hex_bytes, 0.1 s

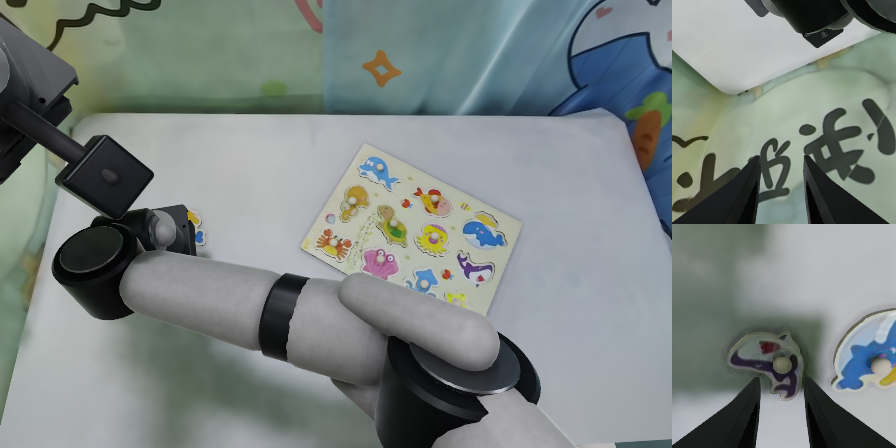R -184 570 162, 1 100 0, -21 0 98, 27. L -243 294 184, -37 91 19, -45 0 -89, 27. Camera 607, 6 93 38, 100 -6 0

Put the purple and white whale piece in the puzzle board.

8117F881F800800800B10800800800800800800AF4
